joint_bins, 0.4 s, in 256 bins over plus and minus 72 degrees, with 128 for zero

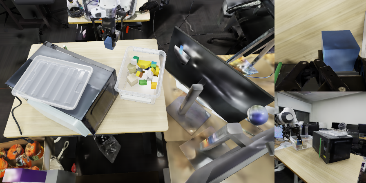R joints 8 6 -6 -134 -15 157 44, 586 20 162, 30 -11 -95, 45 89 4, 52. Camera 1345 137 948, -47 3 -88, 7 100 -1

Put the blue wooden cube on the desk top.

133 148 121 130 116 145 147 37
